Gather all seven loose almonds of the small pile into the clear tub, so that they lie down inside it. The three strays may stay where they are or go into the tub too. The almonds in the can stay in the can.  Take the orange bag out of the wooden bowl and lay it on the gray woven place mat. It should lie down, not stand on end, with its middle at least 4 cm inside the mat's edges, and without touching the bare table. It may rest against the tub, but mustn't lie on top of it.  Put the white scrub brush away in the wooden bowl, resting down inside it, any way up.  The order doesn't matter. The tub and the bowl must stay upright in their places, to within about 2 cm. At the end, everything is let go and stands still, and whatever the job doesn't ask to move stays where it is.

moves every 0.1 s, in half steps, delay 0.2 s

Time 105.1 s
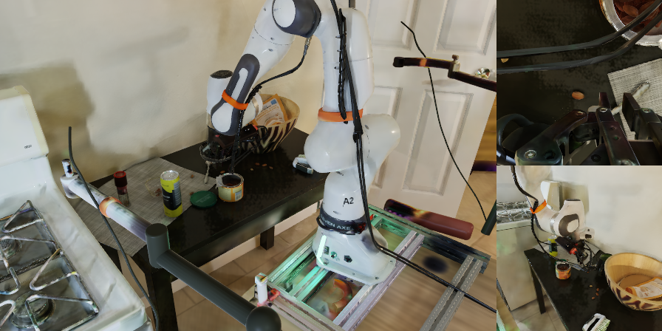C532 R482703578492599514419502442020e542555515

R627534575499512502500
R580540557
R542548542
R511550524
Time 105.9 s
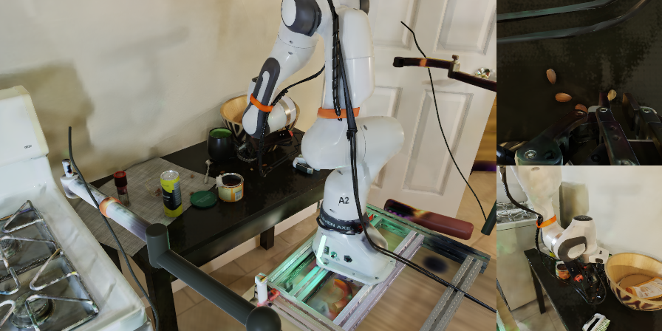C532 R506711591492598515412501452020e548558524

R495526512
R495520512
R497516511
R497512509
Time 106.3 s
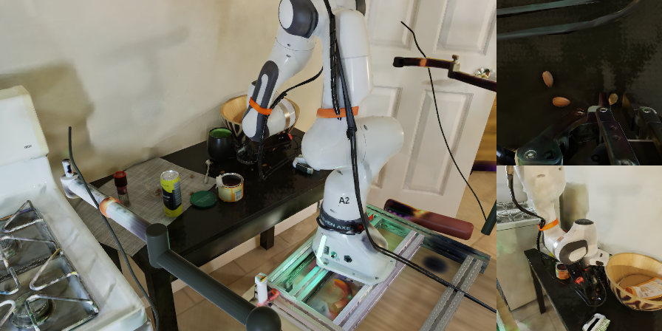C532 R505714592492599515412500452020e547560526

R498510509
R498510509
R498510507
R500508506
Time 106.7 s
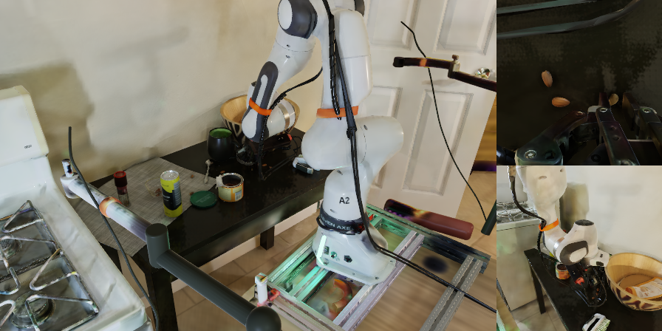C532 R505714592492599515413500451020e546561527

R499506502
hold
hold
hold
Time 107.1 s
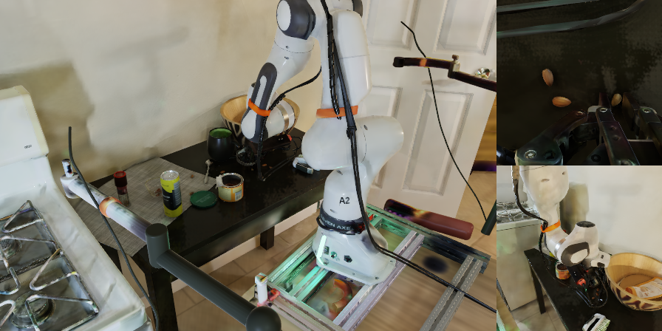C532 R505716593492599515413500451020e546562528

hold
hold
hold
R502498499500500500480
R502498499500500500480
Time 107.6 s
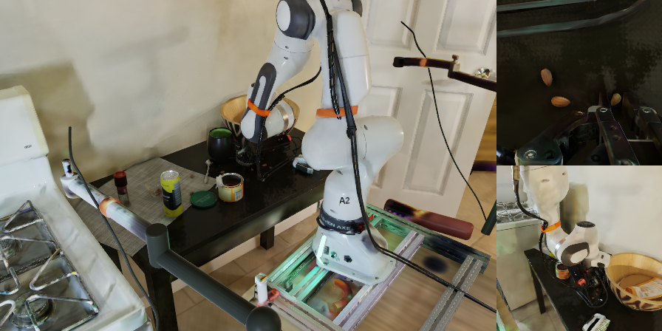C532 R505716593492599515413500451020e545562528

R502498499500500500484
R502498499500500500492
R501498498500500500492
R501498498500500500492
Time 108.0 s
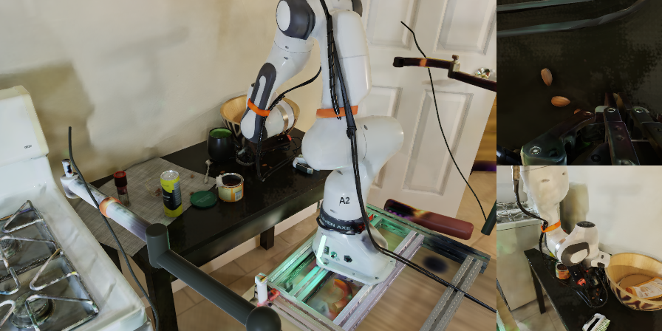C532 R505716593492599515413500451008e545562527

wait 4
R499480496
R498462492
R460444472
R427432451
R390432426495500497492
R365438411492502494492
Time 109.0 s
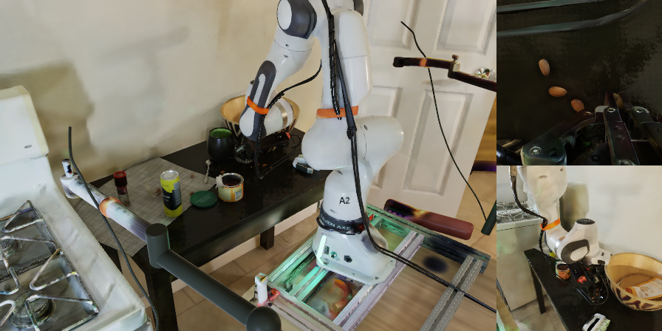C532 R501711593491598516413500450008e545560524

R350446405487504491492
R346454413484506490492
R343462424484506488492
R344470432484506488492
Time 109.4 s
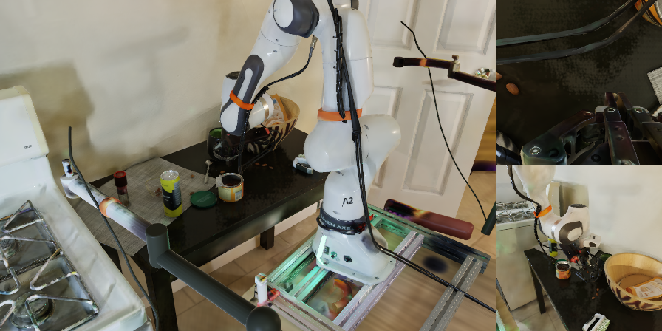C532 R479703579492599512414500449008e540556516

R343480435484506488492
R337490436482506489492
R334506439484506490492
R332516442487508491492
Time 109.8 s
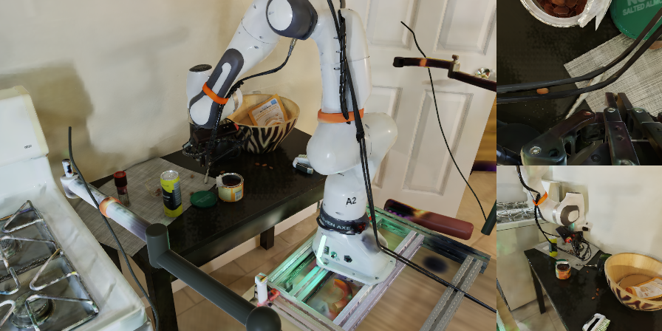C532 R456697567496600506414500448008e533558513

R355540454491508492492
R378560463494508493492
R424570483496506493492
R461572501498506492492
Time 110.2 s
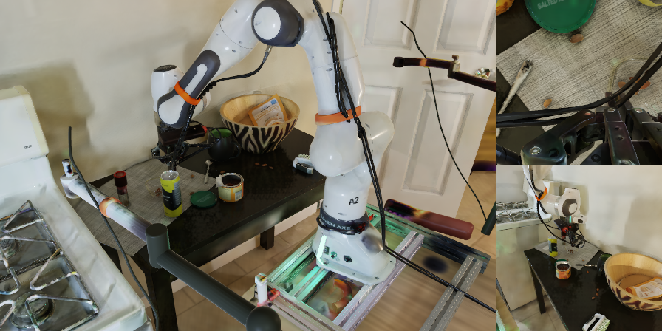C532 R434698557497600501414498449008e524564515

R484558515500506494492
R494544523503504495492
R494526521505504494492
R493516517505504496492e484516501
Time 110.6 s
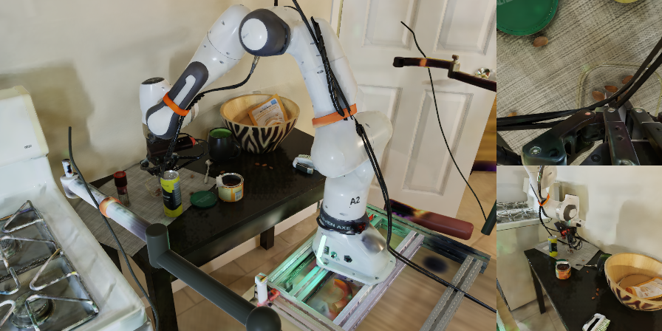C532 R430707555499600498414498450008e518570517

R492510515505504496492
R491508513505504496492
R493506511
R492506509
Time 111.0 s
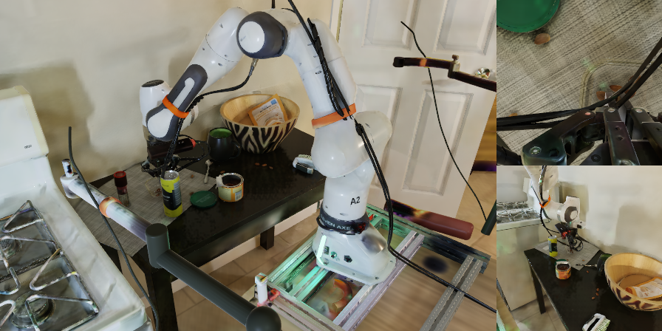C532 R430708556499600499414499450008e517571518

R494508508
R498506507
R502504506
R503502503
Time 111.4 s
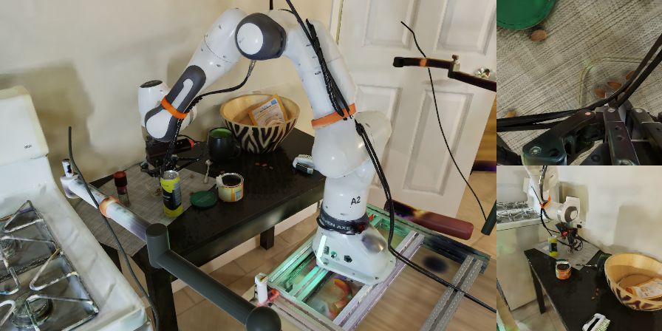C532 R429709556500600500413499451008e516572518

R504498501
R504496499
R502496499
R501498498
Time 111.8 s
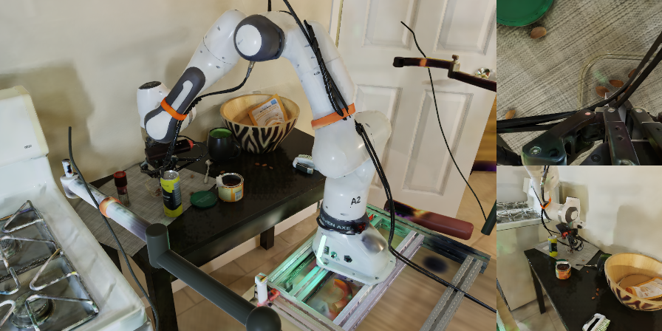C532 R429709557500600500413500452008e515573518

hold
hold
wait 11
R502498499500500500514
R502498499500500500512
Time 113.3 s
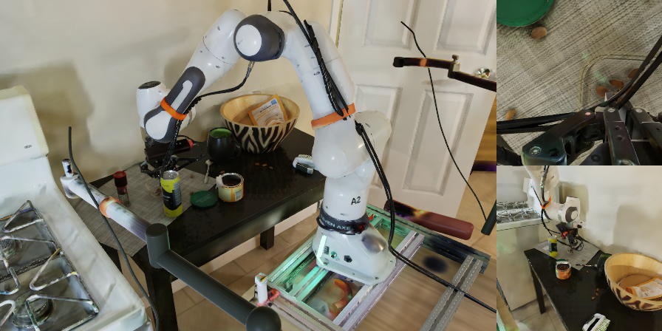C532 R429709557501600500413501451008e515573518

R502498499500500500511
hold
hold
hold
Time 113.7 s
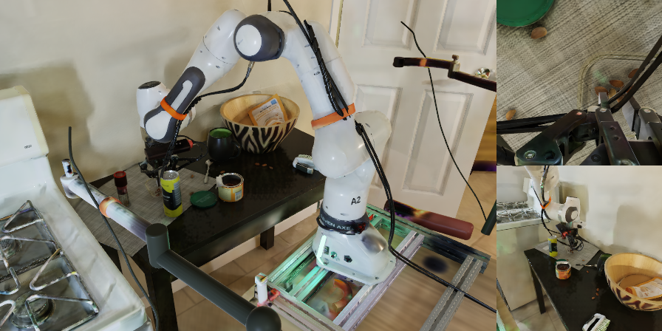C532 R429709557501600500413501451020e515573518

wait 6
R502482499
R502464499
R529428500
R558398499
R608390497501496504500
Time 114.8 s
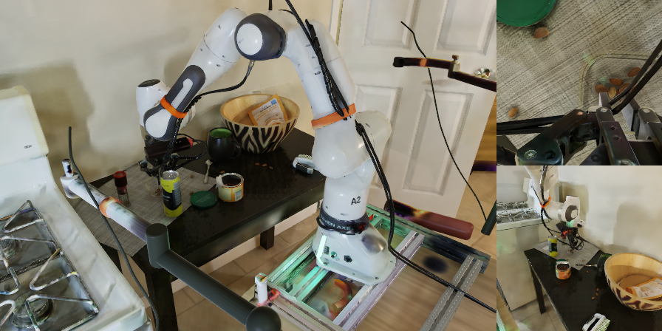C532 R430706557501600501413501451020e518570516

R648390493502494506500
R681412490502490508500
R697430489505488509500
R701454494508486514500
